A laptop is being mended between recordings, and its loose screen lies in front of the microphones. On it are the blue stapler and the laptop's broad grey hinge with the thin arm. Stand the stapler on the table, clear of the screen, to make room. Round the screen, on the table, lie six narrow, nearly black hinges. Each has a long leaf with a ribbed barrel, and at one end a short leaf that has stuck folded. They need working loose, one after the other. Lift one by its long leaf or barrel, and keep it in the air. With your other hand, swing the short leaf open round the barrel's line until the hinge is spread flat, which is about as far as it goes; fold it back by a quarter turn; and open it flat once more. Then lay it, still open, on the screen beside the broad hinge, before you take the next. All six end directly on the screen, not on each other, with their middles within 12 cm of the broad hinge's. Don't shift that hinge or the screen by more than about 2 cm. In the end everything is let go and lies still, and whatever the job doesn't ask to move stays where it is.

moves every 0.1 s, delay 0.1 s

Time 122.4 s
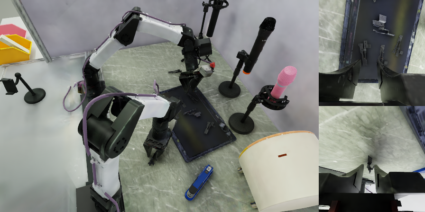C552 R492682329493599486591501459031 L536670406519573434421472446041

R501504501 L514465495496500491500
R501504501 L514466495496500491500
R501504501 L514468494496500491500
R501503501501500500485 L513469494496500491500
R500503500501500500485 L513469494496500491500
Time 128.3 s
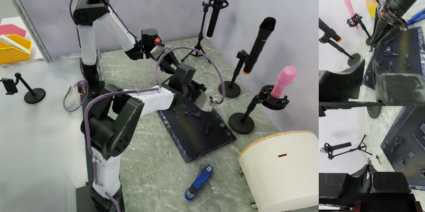C552 R535645397561550561466586463009 L524644409572502430437544436022

R504492504504501496492 L496488494500500495500
R502492504503501497492 L497490498499499497500
R501494503 L499493501
R500498502 L501498502
L501502502
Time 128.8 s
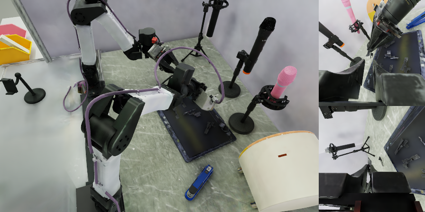C552 R537643398564546562468589467009 L523640407571498430439547437022

L500503501
L500504501
L500503500
L500503500
L500502500
L500502500
L500502500
L500502500
L502503500
L503504500499499502500
L507507497499499503500
L510509494498499504500
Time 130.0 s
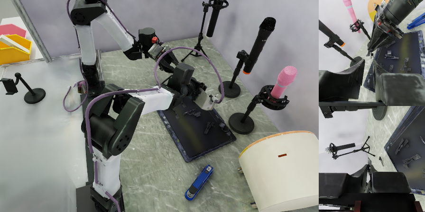C552 R537643399564546562468589467009 L523640407572498431439546435022

L512509491499500504500
L514507489499501503500
L513501492
L511499495
L508500497
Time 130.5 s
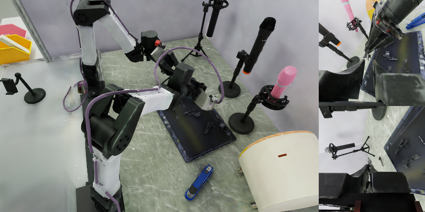C552 R536644399564546562468589467009 L525642404572500430437544435022

L508499498
L507499498
L507499498
L507499499
L506500499
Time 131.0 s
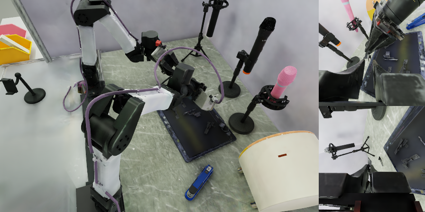C552 R536644398564546561468589466009 L526642404572499430437544435022

L503500499
hold
hold
hold
hold
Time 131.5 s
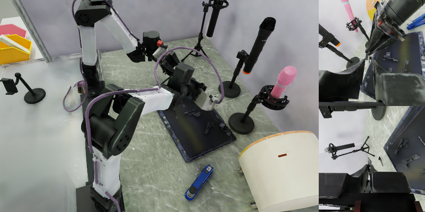C552 R536644398564546561468589466009 L527642404572500430437543435022

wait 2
L501499501499500500478
L501499500499500500478
L500500500499500501487
hold
L499502499494501506500
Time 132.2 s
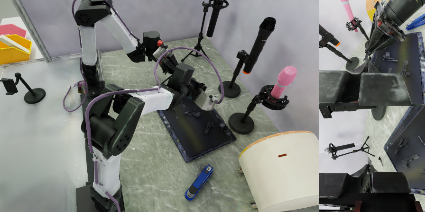C552 R536644398564546561468589467009 L527643404571500430437542435001

L498503498489501511500
L496503496478502522500
R500497501 L494501495469503531500
R500496502 L494498496460503539500
R500495502 L495495496455504544500
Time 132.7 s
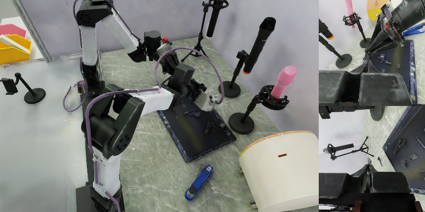C552 R536645398564548561467588465009 L527643403572500431431510428001

R500496502 L495493496451504547500
R500495502 L496491496449505548500
R500496502 L496490497448504548500
R500496501 L497489498448504547500
R500497501 L498488499448504547500
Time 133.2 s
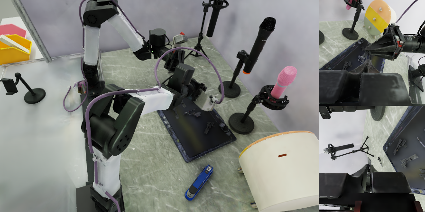C552 R537644398564547561467588466009 L527643404572500431445440442001

R500497501 L499487500448503546500
R500497501 L499489501451503543500
L499491501455503540500
L499494501464502531500
L499497501473502524500
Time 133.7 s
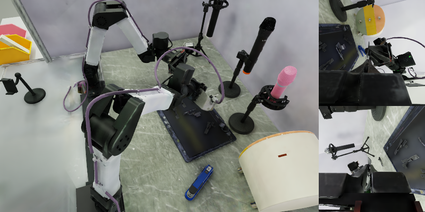C552 R537644398564546561468589466009 L528644404572500431492401491001

L498498501483502514500
L498498501490501508500
L498498501496501502500
L498499500
L498502501504501495500
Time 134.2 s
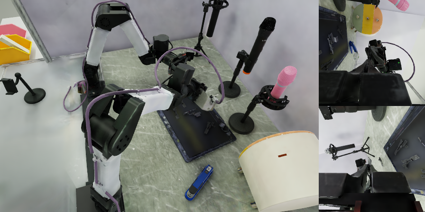C552 R537644398564546561468589467009 L528644404572500430509401510001

L497504501509501491500
L498507501521501481500
L499509501532501471499
L499508502542500461499
R499498501 L500506504548499455499
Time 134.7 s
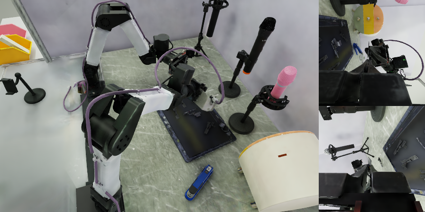C552 R537645398564547560467588466009 L528644404571499429494400495001

R499496502 L501502506552497451499
R499495502 L501501507555497449499
R499495502 L502499507555496448499
R498497501 L501499507555495447499
R497499501 L499499506550495451499
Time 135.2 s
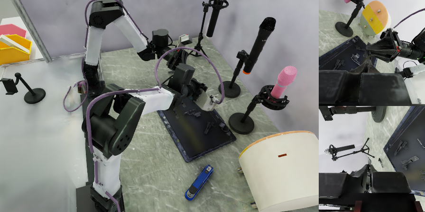C552 R538644398565546560468589467009 L529643404570499428444436447001

R497500500 L498499504546495455499
R497500500 L496499503535496466499
R497500500 L495500501526496475499
R497500500 L495500501517497485499
R497500500 L495500501511497491500
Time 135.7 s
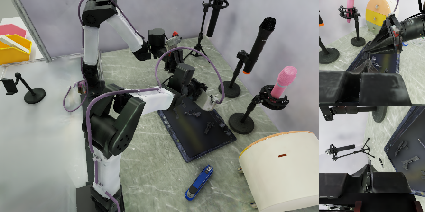C552 R538644398565546560468589467009 L528642404570498429429490431001

R497500500 L495500501506498495500
R498500500 L495501500503498498500
R498500500 L493501499496499505500
R498501500 L491500497489499512499
L491498496477500524499
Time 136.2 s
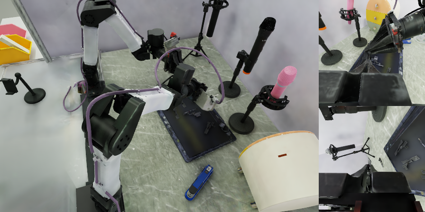C552 R537644398565546561468589467009 L528643404570499429429494430001

L491496496466501534499
L493493497457503542499
R501498499 L495491497452504545499
R503499498 L499491497449504547499
R504501498 L500492498448505548499
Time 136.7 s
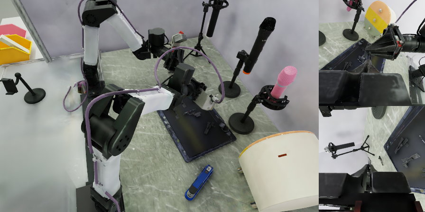C552 R536644399563547562468589466009 L527642404573500432444442441001

R503501498 L500491499448504547499
R503501498 L501491500448504546499
R502501499 L500493500454504541499
L501496501460504536499
L500498500471503525499
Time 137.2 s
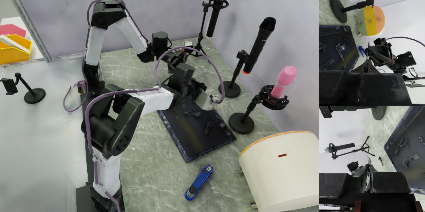C552 R537644398564546562468589466009 L528643404573500431495400494001

L500500500480503517500
L499500500488503509500
L499499500493502505500
L499499501497502502500
hold
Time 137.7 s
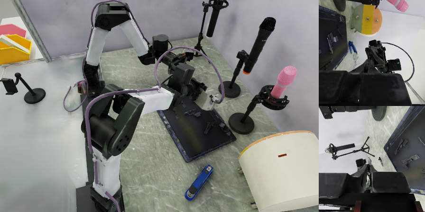C552 R537644398564546561468589466009 L528643404572500431510401511001

hold
hold
L497499500499503499521
L496498499500504498522
L489498502500505498518
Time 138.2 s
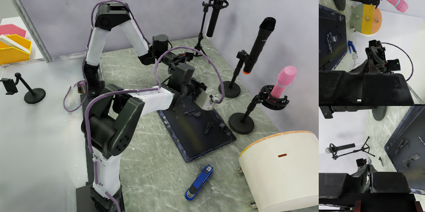C552 R536643399564546562468589467009 L528643404572500430511401512011

R503503497 L483496508501505497500
R505505494 L482504520503499499500
R504506494498501501492 L482512531505494501500
R499521489491498504492 L495527536514487504500
R492535484484495508492 L510535536523483504500
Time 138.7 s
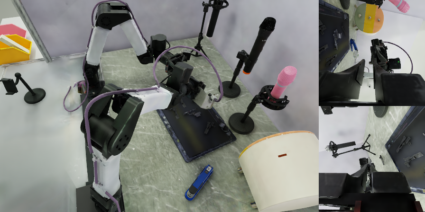C552 R535643400563545563469589467009 L525647410572503431514402511021

R486558467470489515492 L523543537537482505500
R483576451459485521492 L530550541547482506500
R483578431454481529492 L527549550557487508522
R480578418452479535492 L517548555564492512522
R473568410456479541492 L495544559568501518516
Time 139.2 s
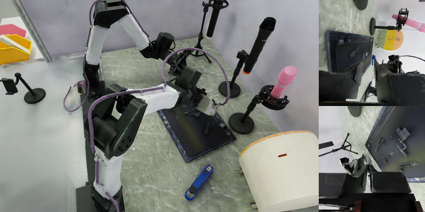C552 R534658387543575550460566436009 L536664424583537457524409467042

R466555407461479545492 L477541561570508524500
R472538422472484539492 L457530561569518529500
R481526438481488532492 L445518562567524533500
R487526457488492523492 L448500556558526529500
R491529472492494516492 L457485550551526524500
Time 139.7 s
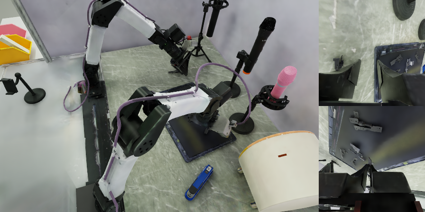C552 R535668365511595530453531417009 L532673442566574489533458416043

R486534480493496513492 L470485538537521516500
R483536484493497512492 L482489527526515509500
R481533484493498511492 L484500515515510507500
R480532483493498511492 L484507508509506506500
R482527484494498510492 L486507504505504505500
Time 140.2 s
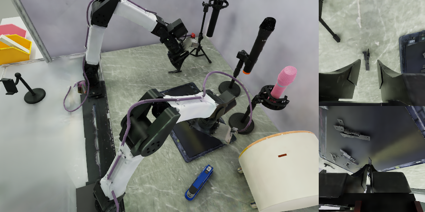C552 R533675361503596527453525415009 L525672453553585507519496402043

R485522486495498509492 L486508502504503504500
R487519487495498508492 L487508501503503504500
R487519487495499508492 L487507501502502504500
R486519487494499509492 L490504501502502503500
R486519486494499509492 L490503501502502503500
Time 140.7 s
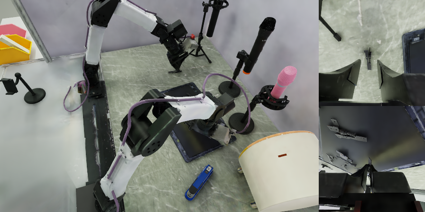C552 R533676361503596527454525415009 L524673454552585507518497402043

R487516486495499509514 L490504501502502503500
R488509486496499507513 L491503501502502503500
R493501490497499504533 L493501500
R497497493498500502522 L496498500
R497497494498500501516 L498497500
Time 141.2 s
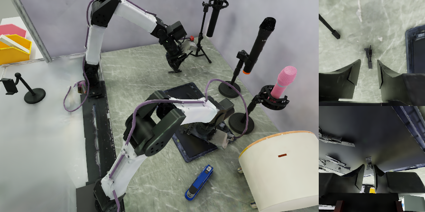C552 R531680358496597525453521414033 L522675454549587508516500401043

R497499492496500501500 L499497500
R497499493497500501500 L500496500
R498499493497500501500 L501495500
R499499494 L501496500
R499499494497500500500 L501497500
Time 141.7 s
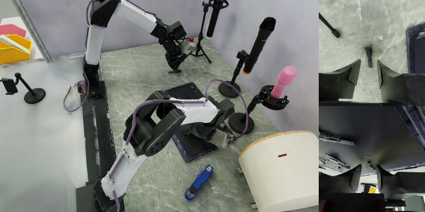C552 R530680358495597525453520414041 L522674454549587508516500401043

R499499495
R500499497
R501499497
R501498497
R501499497
R501499497
R501499497
R501499498
R501499498
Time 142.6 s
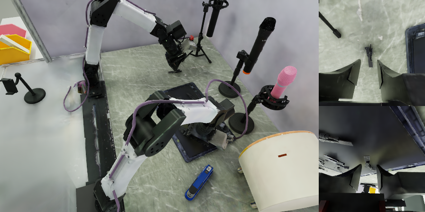C552 R530680357495597524453518414041 L522674454549587508516500401043

hold
hold
R501498501
R501498502
R501498502
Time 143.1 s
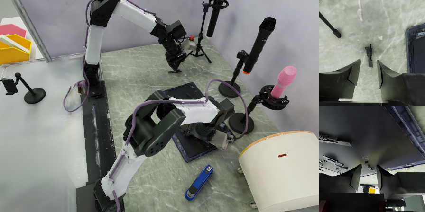C552 R530680356495597522454517413041 L522674454549587508516500401043

R501498502
R498497500500500502500 L502501500500500499493
R494495498499500503500 L503502500500500499493
R492487497498501504500 L504507501500500499494
R492479498499501505500 L505512501
R496466503501501503500 L503518501499500501500
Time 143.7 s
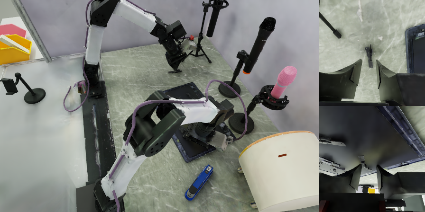C552 R528680354493598518453512413041 L522674454550586508516500401037

R501455507504500501500 L501524500499500503500
R504454510506500498500 L500526500499500504500
R505455511507500497500 L500525499499500504500
R503467510507500497500 L499522499499500503500
R502476509506500498500 L500519500
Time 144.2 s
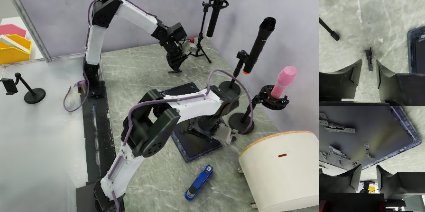C552 R530668355494598518453513413041 L523677454550586508516500401036

R500485508505500500500 L498520499
R500488508505500500500 L497520499499500503500
R501488508505500500500 L497520499499500504500
R501490508505500499500 L498518499499500503500
R502490508505500499500 L498516499499500503500
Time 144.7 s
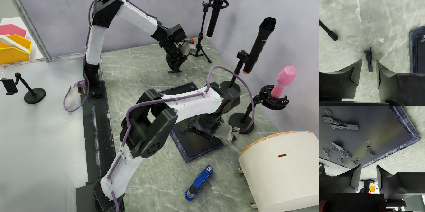C552 R530666355494598518453513413041 L523678454549587508516500401036

R502490509505500499500 L499514499
R502490509505500499500 L499514499
R501491508505500500500 L498514499
R499494505504501500500 L498513500499500502481
R498497504 L499508500499500501481
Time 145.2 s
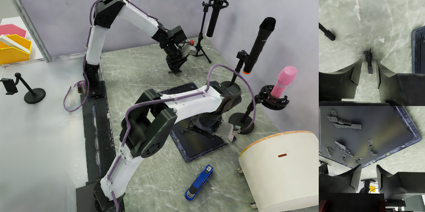C552 R531664356496598520454516413041 L523681454548587507516500401034

R498499502 L499504500500500501487
R499502501 L498504499
R499504500 L498504499
R499505499 L498504500
R499505499 L498503500
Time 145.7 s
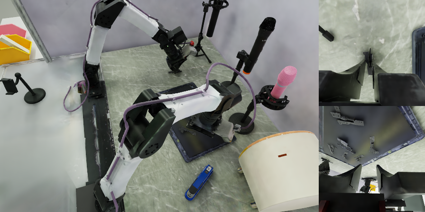C552 R531663357496597523454518413041 L523681454548587507516499401018

R499505499 L498503500500500501482
R500503500 L498503500500500501482
L498503500500500501485
L498503500500500501485
L498503500500500501485
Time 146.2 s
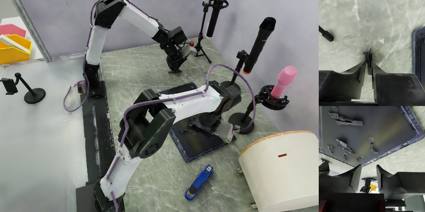C552 R530663356495597522453518414041 L523681454548587507516499401016

L498503500
L498503500
L498503500
L498503500
L498503500
L498503500
L498503500
L498503500
L498503500
L498503500
L498503500
L498503500
L498503500
L490502498499500505490
L482502496498500509490
L482486496498500509490
L482470496498500510490
R500501500500499500481 L488455494498504506490
R501501500500499500481 L500441493499507499490
R505498507504497497485 L501444482496516497490
R508497513507495494500 L496448470493525497490
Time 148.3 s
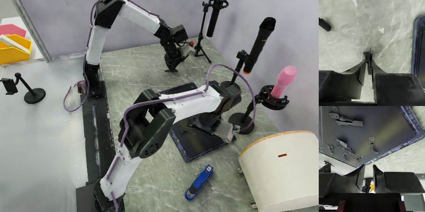C552 R530663357495597522453518414023 L518678453537593504514499401015

R507487526516487486500 L483452448487538499490
R504477537523480478500 L473454430482547500490
R485462543530471470500 L465450416477555499490
R467443549536464464500 L459445409473558497490
R451429548540459458500 L453439409468558494490
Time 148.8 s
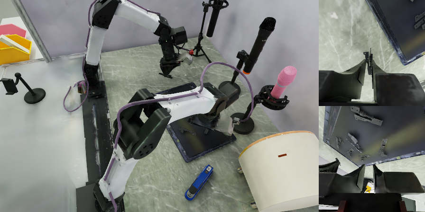C552 R529662364505592539470538413023 L508674435522594475472481406015

R446424545543458455500 L449434410464556492490
R439430533542458453500 L446428414461551490490
R435435526542458452500 L445424416458547489490
R432444516541461452500 L447422423458540487490
R429448510541463452500 L449421429458535487490
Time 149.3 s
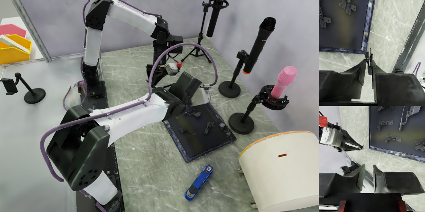C552 R502640374510557582540573445023 L488661403490574433423452458015

R434464504535470460500 L458427442464526488490
R439476502529475467500 L463433452468520489490
R456488504520482478500 L474444465476513491490
R469498505513488486500 L481451474481508492490
R483498506509493491500 L488458482486504493490
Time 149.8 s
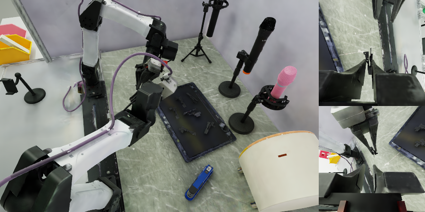C552 R480635374498532595572566479023 L478650390475555421414449492015

R490498505506495493500 L492462486488502493490
R495496504506497494500 L494464489490501494490
R497496503505498494500 L494465490491500494490
R498497502505498495500 L495466490491500494490
R497498502504498495500 L495466490491500494490
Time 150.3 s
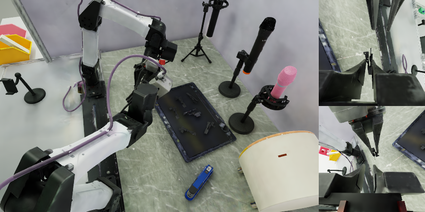C552 R477635375495529596574565484023 L476648388473552419413450497015

R498498501504498495500 L496469491492500495490
R498499501504498495500 L498476493494500496490
R498499501503498496500 L499487496496500499490
R498498501503499497500 L499497499
R498496501 L500503500
